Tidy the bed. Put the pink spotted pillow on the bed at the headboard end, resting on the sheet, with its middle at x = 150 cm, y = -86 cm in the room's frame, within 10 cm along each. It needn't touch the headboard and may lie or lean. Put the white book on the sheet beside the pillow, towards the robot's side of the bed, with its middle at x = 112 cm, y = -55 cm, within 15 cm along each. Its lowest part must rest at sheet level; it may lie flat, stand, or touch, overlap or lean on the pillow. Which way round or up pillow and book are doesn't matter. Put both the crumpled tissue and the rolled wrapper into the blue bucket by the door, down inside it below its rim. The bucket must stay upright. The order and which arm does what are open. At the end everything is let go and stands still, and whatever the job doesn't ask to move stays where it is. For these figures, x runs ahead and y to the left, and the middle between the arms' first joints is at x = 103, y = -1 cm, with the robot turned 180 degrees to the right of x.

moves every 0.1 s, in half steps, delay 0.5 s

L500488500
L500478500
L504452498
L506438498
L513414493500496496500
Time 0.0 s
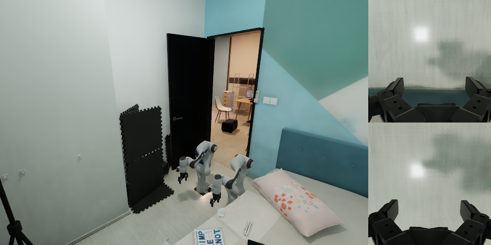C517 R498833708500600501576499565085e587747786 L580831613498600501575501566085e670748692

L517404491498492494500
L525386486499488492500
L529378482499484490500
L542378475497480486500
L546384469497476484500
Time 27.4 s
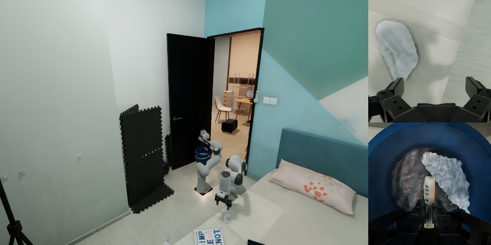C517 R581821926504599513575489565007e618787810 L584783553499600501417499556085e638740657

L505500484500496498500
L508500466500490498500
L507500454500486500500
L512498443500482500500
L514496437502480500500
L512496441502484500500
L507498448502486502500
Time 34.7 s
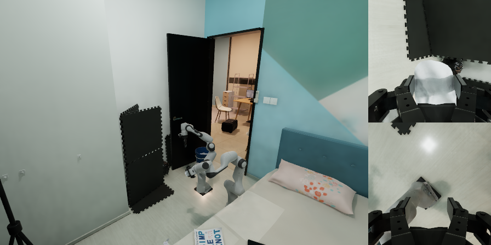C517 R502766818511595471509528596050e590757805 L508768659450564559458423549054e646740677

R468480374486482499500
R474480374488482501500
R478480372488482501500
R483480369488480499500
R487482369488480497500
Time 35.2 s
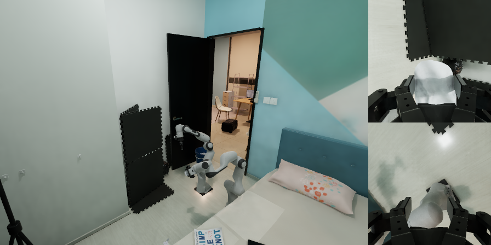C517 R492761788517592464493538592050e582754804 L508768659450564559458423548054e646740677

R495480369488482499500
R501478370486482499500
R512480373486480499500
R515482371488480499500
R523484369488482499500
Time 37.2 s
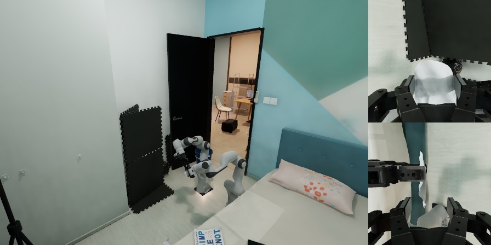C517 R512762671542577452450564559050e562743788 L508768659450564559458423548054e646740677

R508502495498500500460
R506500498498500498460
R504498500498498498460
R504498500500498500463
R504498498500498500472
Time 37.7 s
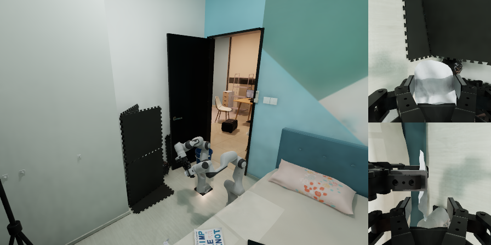C517 R516768667541577451450564559049e563744789 L508768659450564559458423548054e646740677

R504498498500500500481
R500500500500500500491
R504496498 L498500502500502500460
R504496498 L498502502500502500460
R504496496 L498504502500502498469
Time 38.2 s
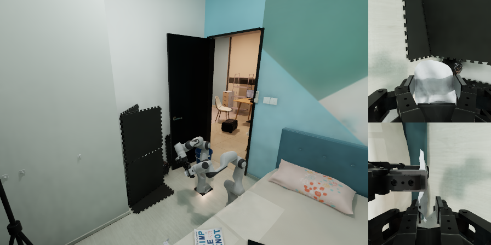C517 R517767667542576451450565558009e563744789 L508768659450564559458423548054e646740677

R504496496 L498504504500500498477
R504496496 L498504504500500498487
R504496496 L498504504
R504496496 L498504504
R504496496 L498504504
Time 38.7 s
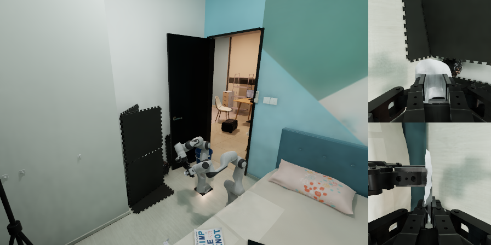C517 R516768667542577451450564558004e563744789 L508767659450564558459423549013e646740677

R504496496 L498504504
R504496496 L498504504
R504496496 L498504504
R504496496 L498504504
R504496496 L498504504
R504496496 L498504504
R504496496 L498504504
R504496496 L498504504
R504496496 L498504504
R504496496 L498504504
R504496496 L498504504
R504496496 L498504504
R504496496 L498504504
R496494506 L502498494
R489494515 L507494486
R471492538 L518484463498500498499
R458496557 L526478444496498498499
R443498578504504500496 L531472420490496497499
R438498590506506500496 L534474410488494497499
R433498608508510501496 L537474392484490495499
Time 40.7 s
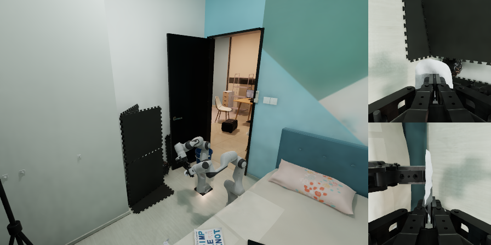C517 R516767668542576451450565558004e563744790 L509767658450564559459423548001e646740676

R430498620510514501496 L542474379480488493499
R435500628512516501496 L539478372474486492499
R441502628512518501496 L534484374474486492499
R451506631514522501496 L531492372474484492499
R459508634516524501496 L531496368474484492499
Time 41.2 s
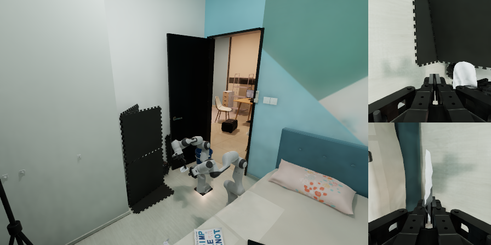C517 R502766687540577451453563562004e565745794 L516760638448569550455428552001e645739674

R471508636516522501496 L529498368472484492499
R475510637516522501496 L529498368472484492499
R487512639516524501496 L527502367472484492499
R497514640516524501496 L527504365474484492499
R507514641514524499496 L525508365474484492499
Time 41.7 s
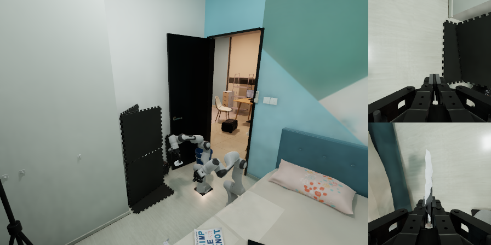C517 R487766721531583453466556576004e569748799 L526757604447581525443444560001e642739669

R511516639516524499496 L525508365472482492499
R519518638516522501496 L525510367472482492499
R527518636516522501496 L527510369474484492499
R537520637514524501496 L527514367474484492499
R541522635516524499496 L525518365472482492499
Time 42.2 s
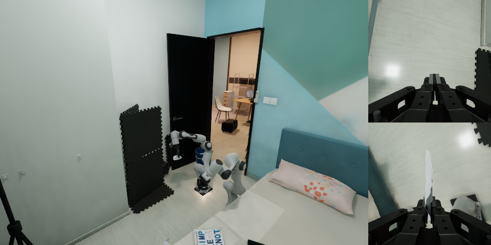C517 R485769757521589459484545588004e578752803 L533757569450587497431463562001e636740661

R547524631516522499496 L523522367472482492499
R550524630516522499496 L523524369474484494499
R554524628516524501496 L525530369478486495499
R560524626516522501496 L524536373480486495499
R566528623514522501496 L519540389484490495499
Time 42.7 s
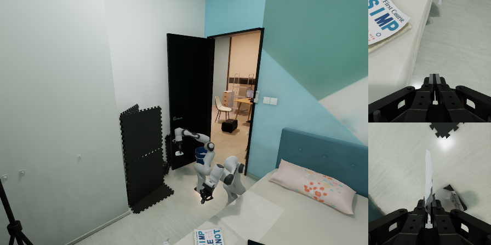C517 R492773792512594467504533594004e590758806 L539761535459585468420482557001e630742650

R566530623514522499496 L519536399486492497499
R570530621516522499496 L517534421492494497499
R574528617516524499496 L514528435494496498499
R577530613516524501496 L507522458
R579534615514522501496 L508516470
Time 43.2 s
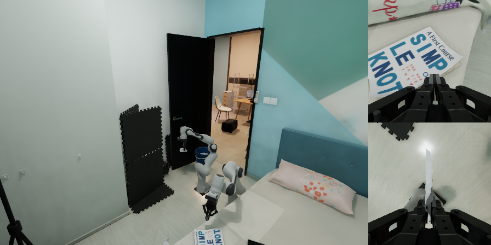C517 R508780828506598479527519594004e602765805 L545771501468578447413497549001e624748636

R581536612516522499496 L507508486
R581536610516522499496 L504498494
R585534606516522501496 L502496498
R591538606514524501496
R591540604514522499496
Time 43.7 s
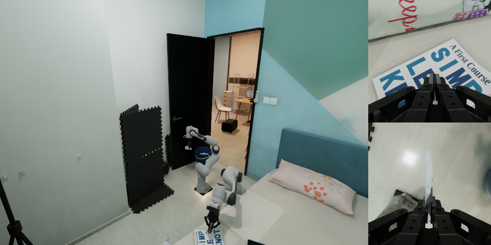C517 R528787857502600491547507588004e612771802 L547778489470577444412500547001e620753628

R589540602516522499496
R590542598514520499496
R594544594512518499496
R596548595510514499496
R594548592508512501496
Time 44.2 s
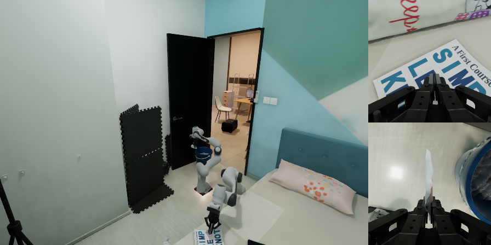C517 R549796882501600502563498578004e619776800 L547778489470577443412500547001e620753628

R591546582506508500496
R583542576
R562534560
R551530549
R538520533
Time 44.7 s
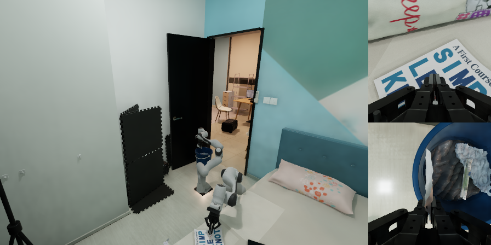C517 R572807906503599512575490566004e622782800 L548778488470577443412500547001e620753628

R531514522
R515506511
R506502506
hold
R504502502
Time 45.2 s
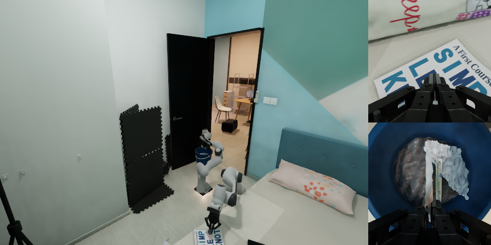C517 R589816920502599513575490565004e623786804 L548778488470577443412500547001e620753627

R506502502
R504502502
hold
hold
hold
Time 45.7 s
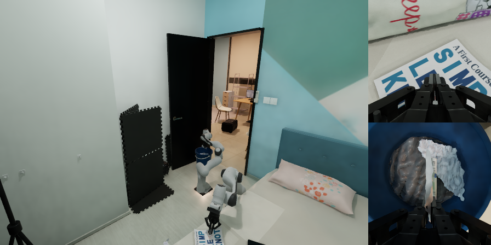C517 R589817921502599513575490565004e623787804 L548778488470577443412500547001e620753627

R496510498 L502506502504500498499
R492518493 L504512504
R485540487 L508522507508500497499
R483554485 L509532511510500495499
R483576485 L509538511510500495499
R487586487 L505536508508500497499
R493588491 L506530506
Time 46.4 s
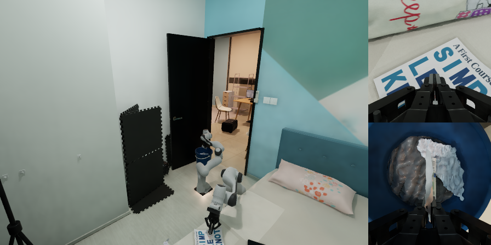C517 R589818921503599512575490565004e624788804 L548779489471578445412500547001e620753627

R498582496 L506522506502500498499
R502564500 L517512515504500496499
R500552500 L530512526510500495499
R500528500 L553512544514500493499
R500516498 L563512550514502493499
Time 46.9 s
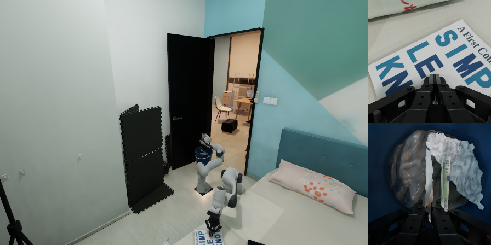C517 R585837918503599512575490565004e628794802 L550788491474584452412499547001e620753627

R500504498502502500530 L570512557508502495499
R500502498500502500530 L570512561504502496499
R500500498500502500530 L570512561
R502500498500500500526 L572512561502502500499
R502490498500500500517 L570510559
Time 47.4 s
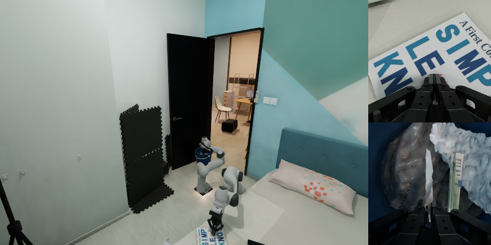C517 R585849918503599513575489565004e630799801 L558788497476587457412499547001e624750632

R502480498500500500508 L570510561502504500499
R500456498 L568510561
R500440496 L570510559500504500499
R500416498 L570510559
R500406498 L568510561500504500499
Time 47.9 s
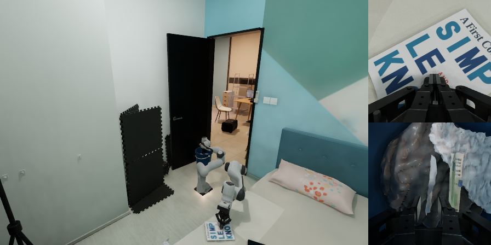C517 R585849918503599513576489565034e630798800 L576788511476588459413499549001e634742648

R497398492498500500540 L568510561
R495398484498500500540 L570510559502504498499
R494404476498500500540 L570510559
R494408472498500500539 L570508561502504498499
R492426469498500500530 L570508561
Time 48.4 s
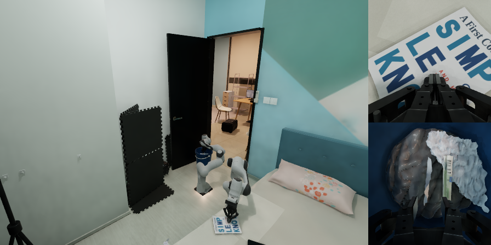C517 R585832918503599514576489564034e628792800 L593788525475588460414499551001e644740664

R492440471498500500522 L570508561500504500499
R495462478498500500513 L570508559
R499474484 L568508559500504500499
R499488492 L568508559500506498499
R498496496 L570508559502506498499
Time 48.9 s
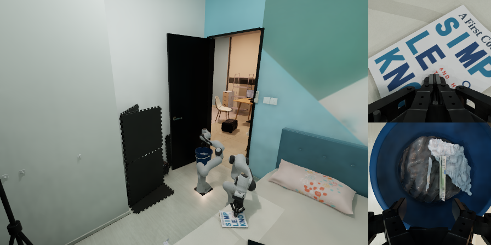C517 R583806912504599514576488564077e623782799 L613788541474588461416499554001e654742682

L570508559
L568508559500504498499
L568508559500506498499
L568508559
L570508559502504498499
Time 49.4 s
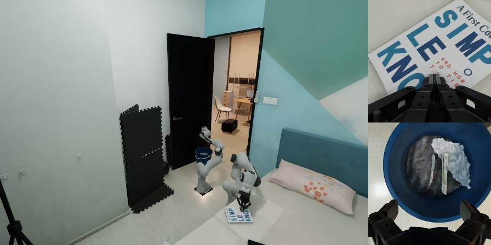C517 R583802909504599513576489564085e622779798 L630788555472588462419499558001e660747697

L568508559500506498499
L566504557498506500499
L567504555500506500499
L565504554
L565504554500506500499
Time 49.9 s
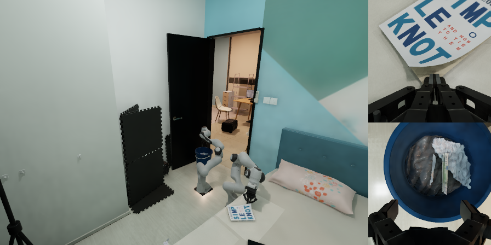C517 R583802909504599513576489564085e622779798 L646788568471589464421499561001e664754709

L566502557500506498499
L568504559500506500499
L567502555500506498499
L565502554500506500499
L567504555500506500499
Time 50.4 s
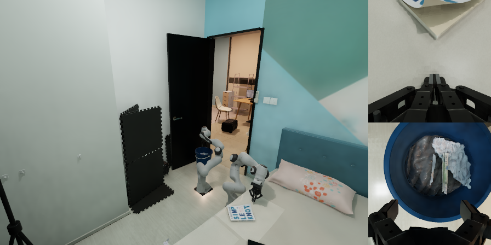C517 R583802909504599513576489564085e622779798 L663788582469588465424499565001e665762719

L567504555500506500499
L567504555500506498499
L565502554502506498499
L567502555500506498499
L567502555500506500499
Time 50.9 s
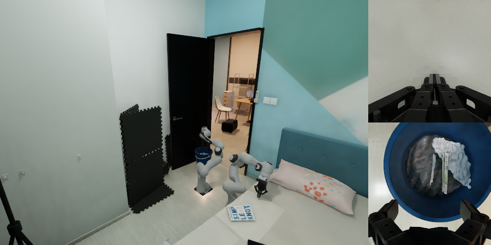C517 R583802909504599513576489564085e622779798 L681788596467588466428499569001e665768726

L567502555500506500499
L565504552502506500499
L553502542502506498499
L544500533
L527484518500504500499
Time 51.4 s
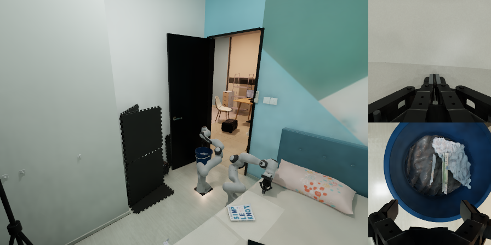C517 R583802909504599513576489564085e622779798 L700789612465588468432500573001e666772728

L517470511
L514442501502502500540
L518424495502500498540
L531404490502500500540
L541398491502500500540
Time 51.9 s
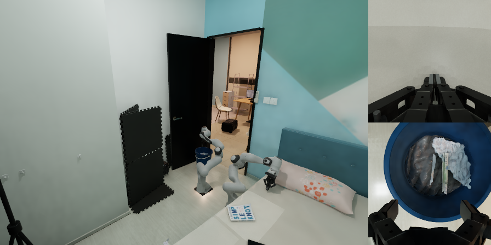C517 R583802909504599513576489564085e622779798 L711788621464588469435500576001e668772728

L545408491502500502540
L541418489502500500540
L528446494500500502540
L520464497500500502534
L510488501500500502525
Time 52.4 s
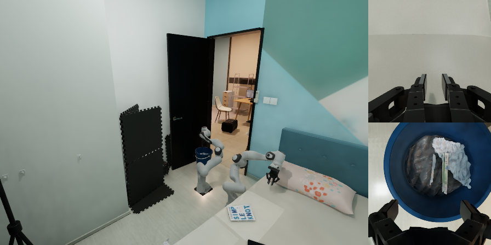C517 R583802909504599513576489564085e622779798 L719765620464588469435500576037e673764717

L504498498502500500516
L500504498502500500507
hold
hold
hold
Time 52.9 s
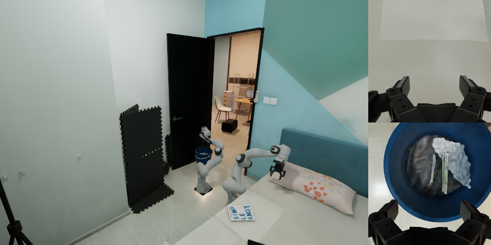C517 R583802909504599513576489564085e622779798 L724754619464588469435500576078e677758707

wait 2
L490502493500500500460
L483504487500500500460
L464506474500498500460
L452508467500494500460
L433514455498490500460
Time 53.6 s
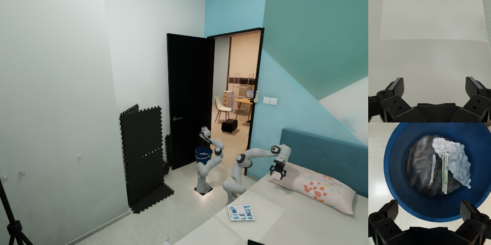C517 R583802909504599513576489564085e622779798 L724754618464588470435499576085e677758706

L423516449498488500460
L408520440498486500460
L402520433500482500467
L396522429500480500477
L400524429500480500487
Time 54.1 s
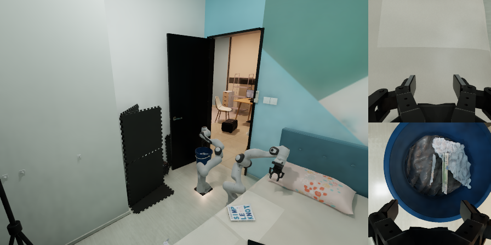C517 R583802909504599513576489564085e622779798 L715755611465588469433499574042e674758709

L402522431498480500500
L400522431498478500500
L400524433498478500500
L400524431500478500500
L404524430500478500499
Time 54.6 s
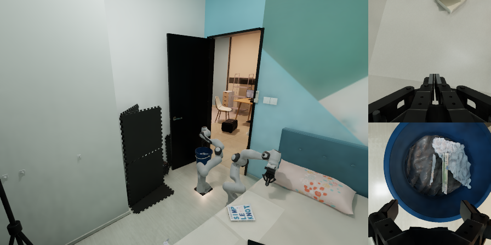C517 R583802909504599513576489564085e622779798 L690760594470589465422499563001e666757713

L403524427500480498499
L402524429500480498499
L404524430500478500499
L406524430500480500499
L404526430500482500499
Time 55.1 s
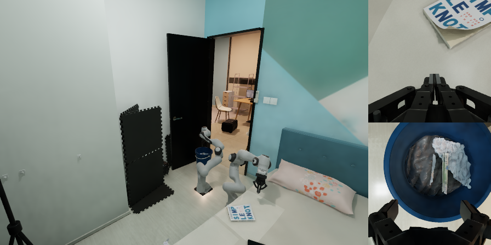C517 R583802909504599513576489564085e622779798 L661767574478589459411499546001e657753710

L412524434500486500499
L422520439498488500499
L441514452500492500499
L450512463500494500499
L468508474
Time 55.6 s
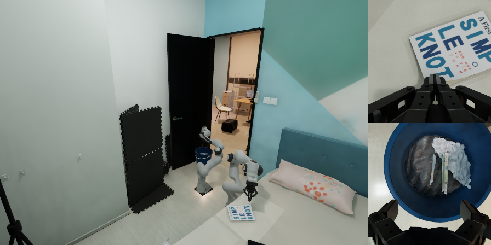C517 R583802909504599513576489564085e622779798 L638772558485589457405499532001e651747702

L477506478
L491504489
L498500496
hold
hold
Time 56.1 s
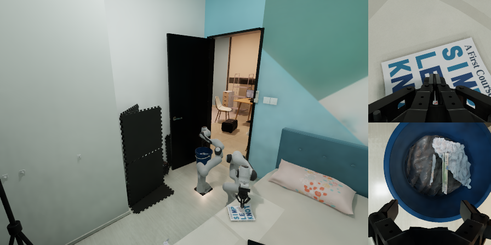C517 R583802909504599513576489564085e622779798 L621776547488589455403500526001e647743692

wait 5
L502508504
L506514506
L511526515
L517532519
L517538519
L513536515
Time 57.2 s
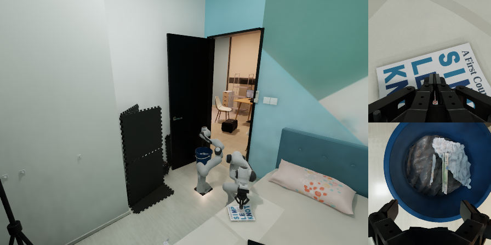C517 R583802909504599513576489564085e622779798 L621777546488589456403500525001e646743691

L506530506
L502526502
L500516498
L500510498
L500508500
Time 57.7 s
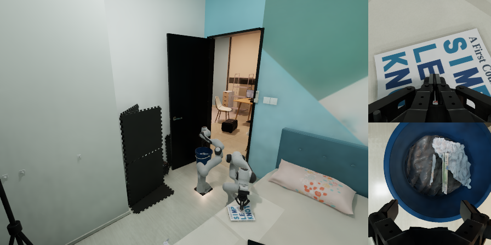C517 R583802909504599513576489564085e622779798 L624786550488589456403500525001e647744695

L500508500
L500508498
L500508498
L500508500
L500508500
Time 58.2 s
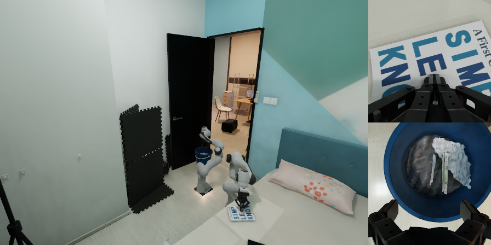C517 R583802909504599513576489564085e622779798 L624788550488588455403500525001e648745698

L500508498
L500508498
L508508505
L515510511
L534514524500502500499
L546516535
L557516544502506500499
L559520548504506498499
L544520535504504498499
L544522535504504498499
L550522539504506498499
L550520537506506498499
L549522541504506498499
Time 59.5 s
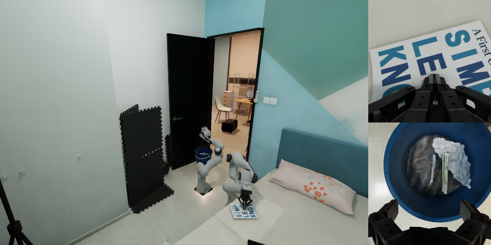C517 R583802909504599513576489564085e622779798 L635788558486588454404499528001e650749705

L550520539504508498499
L546520535504506498499
L552516539506506498499
L550512539506508496499
L546512535504506498499
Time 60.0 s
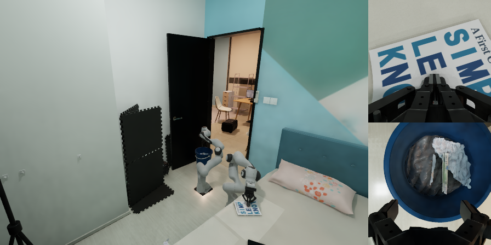C517 R583802909504599513576489564085e622779798 L646788566484587454405499533001e652754714

L550514539502506498499
L548514537502510498499
L544514533504508498499
L550512537504508498499
L550512537504510498499
